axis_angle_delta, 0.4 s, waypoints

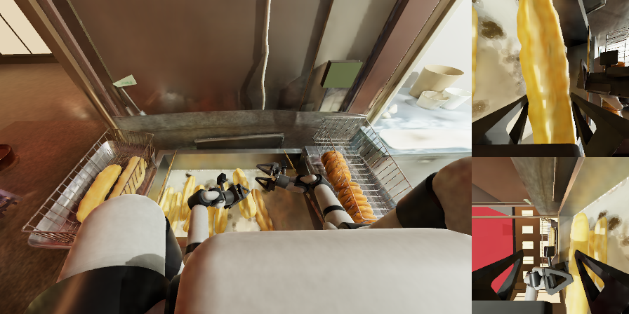R 519 -35 244, 44 90 0, -1 0 -100, 90. L 450 38 172, 45 -67 -59, 6 -64 77, 68. Base. Camera 63 63 841, 68 0 -73, -1 -100 -2

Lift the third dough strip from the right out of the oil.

right position: 0.0 0.0 0.0; gripper: 9.0
left position: 0.8 0.0 2.7; rotation: -0.99 -0.07 -0.09 15.7; gripper: 6.7
base: 0.0 0.0 0.0
